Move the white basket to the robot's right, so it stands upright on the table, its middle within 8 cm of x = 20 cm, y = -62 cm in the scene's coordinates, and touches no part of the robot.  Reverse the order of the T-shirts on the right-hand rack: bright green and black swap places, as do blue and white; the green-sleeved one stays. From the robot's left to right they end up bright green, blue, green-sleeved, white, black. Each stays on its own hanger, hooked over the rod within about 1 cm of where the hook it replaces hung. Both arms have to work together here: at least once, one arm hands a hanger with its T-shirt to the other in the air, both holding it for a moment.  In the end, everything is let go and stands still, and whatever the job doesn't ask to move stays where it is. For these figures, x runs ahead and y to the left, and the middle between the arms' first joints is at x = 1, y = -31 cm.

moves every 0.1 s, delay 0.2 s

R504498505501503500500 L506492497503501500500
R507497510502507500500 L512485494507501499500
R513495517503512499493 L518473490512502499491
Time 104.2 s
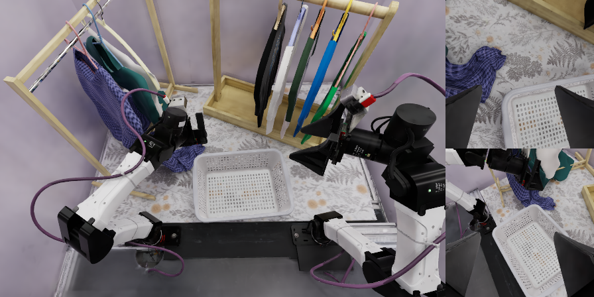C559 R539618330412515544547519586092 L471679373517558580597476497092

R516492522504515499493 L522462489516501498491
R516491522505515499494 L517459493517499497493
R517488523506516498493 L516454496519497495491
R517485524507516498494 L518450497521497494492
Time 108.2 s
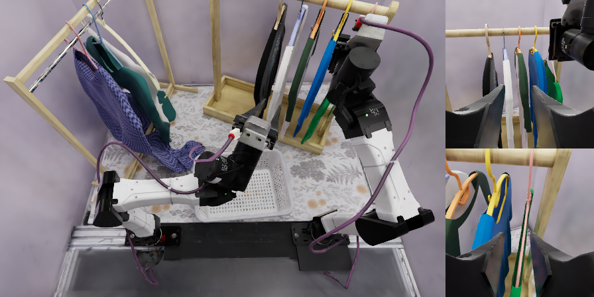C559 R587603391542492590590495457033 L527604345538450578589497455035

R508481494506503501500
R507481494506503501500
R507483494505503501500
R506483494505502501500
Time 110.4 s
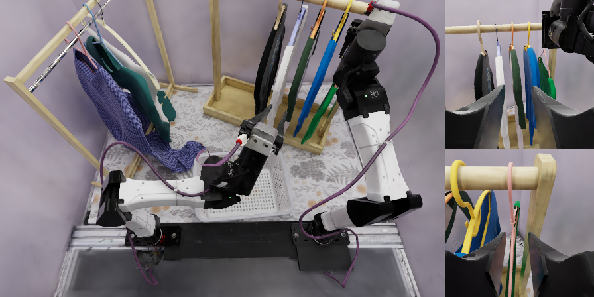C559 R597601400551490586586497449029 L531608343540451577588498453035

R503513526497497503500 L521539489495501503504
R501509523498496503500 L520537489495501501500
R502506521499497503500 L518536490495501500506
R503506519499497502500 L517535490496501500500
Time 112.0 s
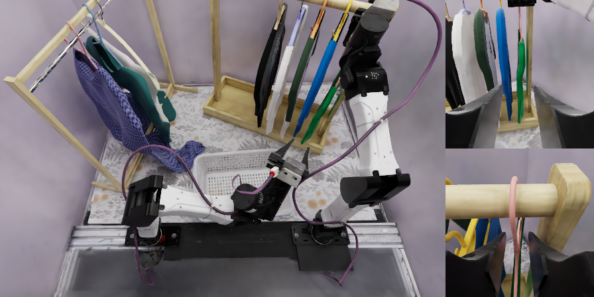C559 R603604414549494587587499451029 L549633335547459579586498448040

R499503501499500500471 L500509498
R499503501499500500483 L499507498
R499503501 L498507498
R500503501 L498507498
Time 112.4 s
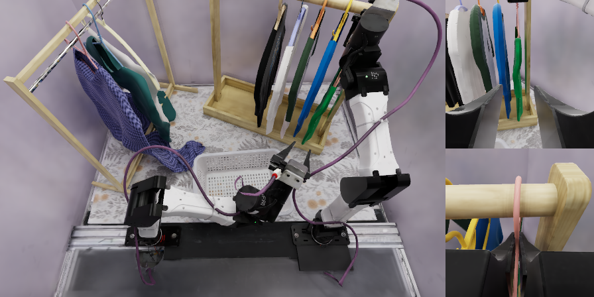C559 R603604414549494587587499451005 L550634334547460579585499448040

R500503501 L498507498
R500503501 L499506499
R500502501 L499504499
R500503501 L499502500
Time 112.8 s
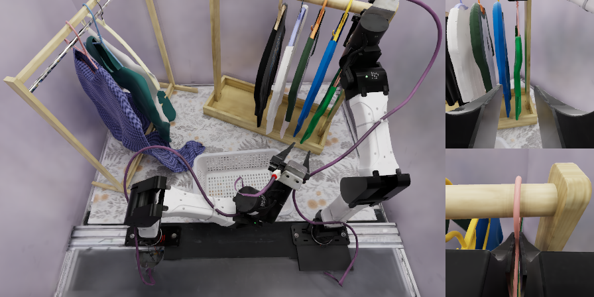C559 R603604414549494587587499451005 L550636334547461579586499448040

R501502501
R500502501
R501502501
R500502501
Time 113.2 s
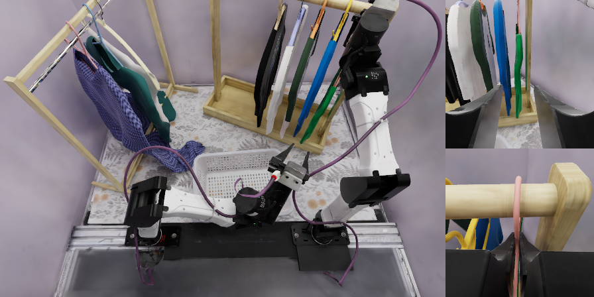C559 R603604414549494587587499451005 L550636334547461579586498449040

R501502501
R500502501
R500502501
R500502501
R500502501
R500502501
R500502501
R500502500
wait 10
R500498499
R499494499
R499490498
R499486497
R499483495
R498479494503500500497
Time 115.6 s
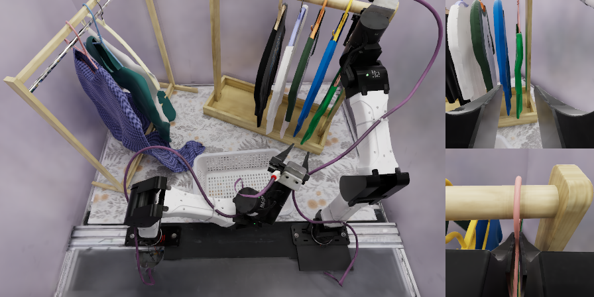C559 R603604414549496587587498451005 L550636334547461579586498449040

R498480494505500500497
R498480495506500500497
R498479495507499500497
R498479495507499500497
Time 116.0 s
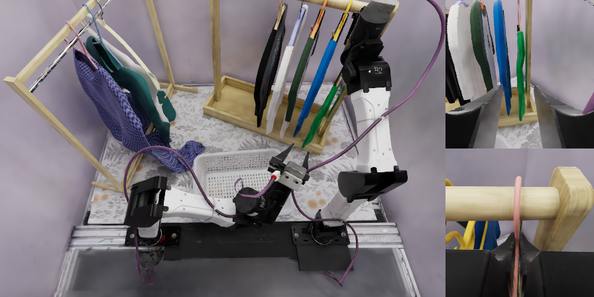C559 R603604414550499587587496450005 L550636334547461579586498449040

R498479495507499500496
R498479495507499500497
R498480495507500501497
R498480495508500501497
R498481495507500501497
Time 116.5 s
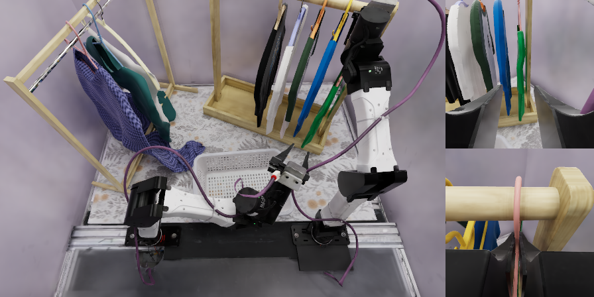C559 R603603414550499587587495450005 L550636334547461579586498449040

R499483495507500500497
R500483495506500500497
R501487496505500500497
R501490495504500500497
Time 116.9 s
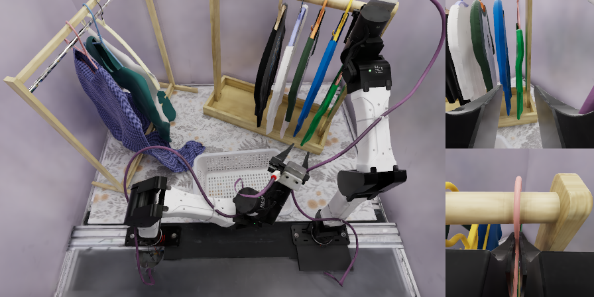C559 R602602414549498587587497451005 L550636334547461579586498449040

R501493496
R501496496
R501498496
R501500496
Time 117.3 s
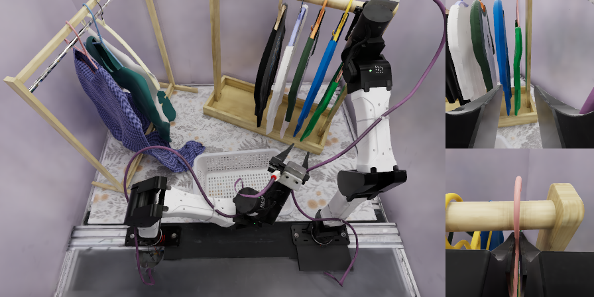C559 R602599414549494587587499451005 L550636334547461579586498449040

R500502498
R500504500
R500507503
R500508504
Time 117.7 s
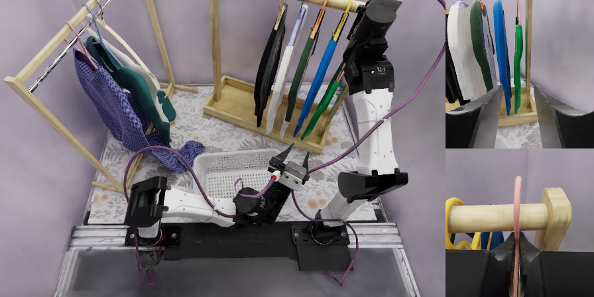C559 R603597412549492587587500451005 L550636334547461579586498449040

R500507504
R500505503
R500504503
R500504502
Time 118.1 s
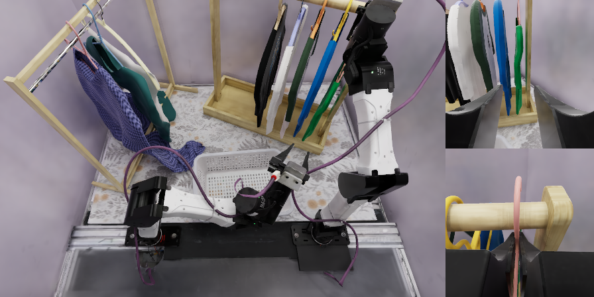C559 R603598412549493587587500451005 L550636334547461579586498449040

R500503502
R500503502
R500503502
R500503502
R498500500
R497497497
R495495494
R494491491
R493488488
R494486487
R493487485
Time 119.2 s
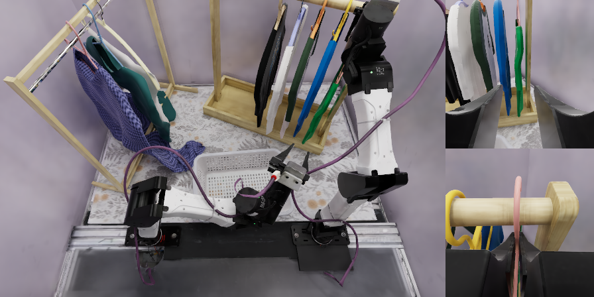C559 R601598411548495587587498451005 L550636334547461579586498449040

R493487483
R491486478
R490484472
R487482462
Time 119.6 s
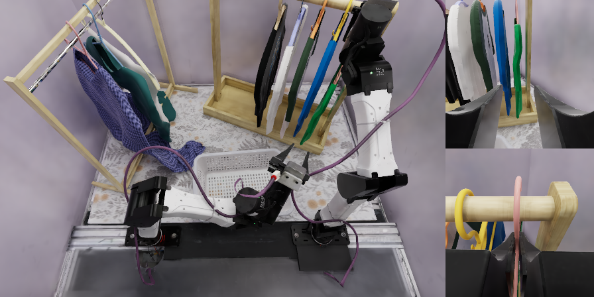C559 R598597410548496588588497452005 L550636334547461579586498449040

R487479454503502501497
R493480458504502501497
R496486462502503501497
R498495471500503500497
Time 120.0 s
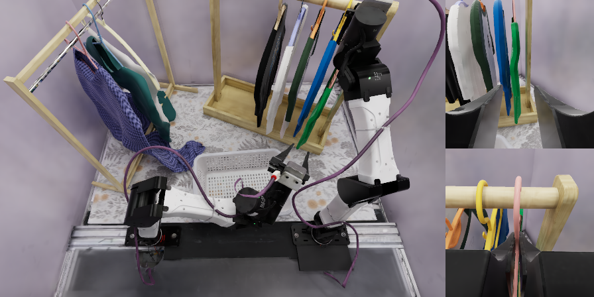C559 R592593401547494588588499453005 L550636334547461579586498449040

R494501478498503500497
R493504483497502499497
R497502485
R500502485
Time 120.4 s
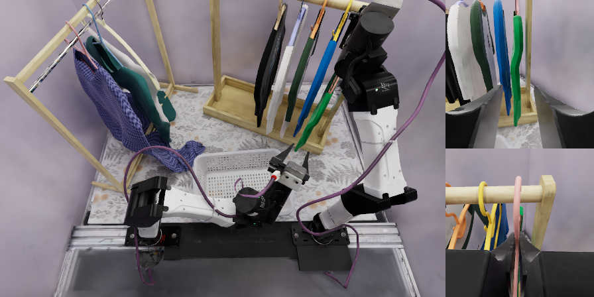C559 R590591395548493587588500452005 L550636334547461579586498449040

R500500484
R499499484
R498498484
R498500485
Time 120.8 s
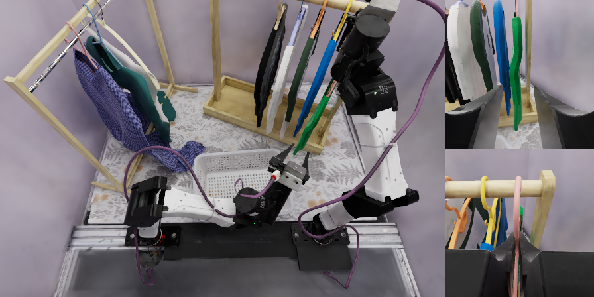C559 R588591392549493587587499451005 L550636334547461579586498449040

R499501488
R501502491
R502502493
R502502495
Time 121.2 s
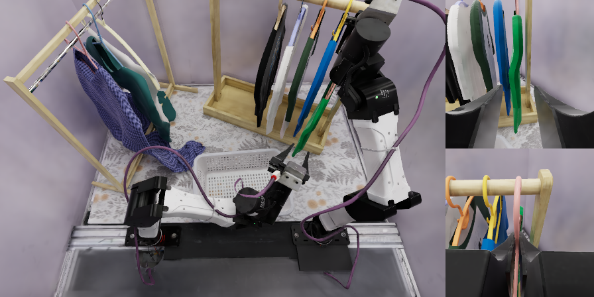C559 R588590389549492587587500450005 L550636334547461579586498449040

R501502495
R501502495
R501502495
R501501496
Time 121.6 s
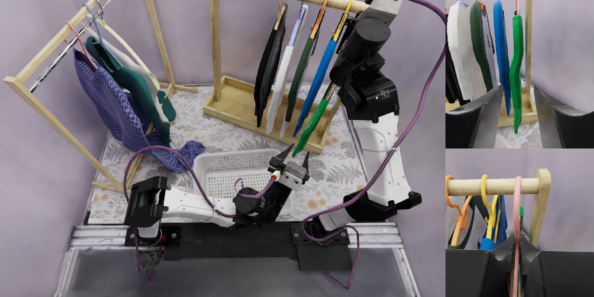C559 R588590389550493586587499450005 L550636334547461579586498449040

R501500498
R500501500
R499501502
R499501502
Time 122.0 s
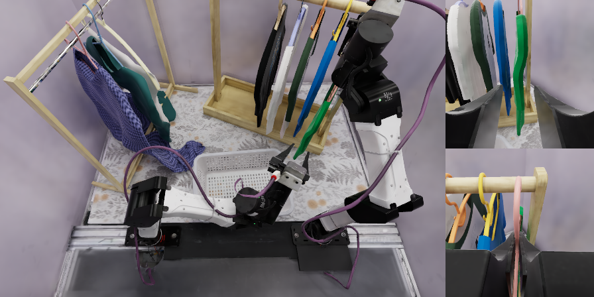C559 R588590387550493586587499450005 L550636334547461579586498449040

R499501502
R499501502
R499501502
R499501502
R499501502
R499501502
R499500502
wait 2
L506496505499501499500
L512492511499502498500
L518487519499502498500
R500498499 L521482526
R501498498 L523483530
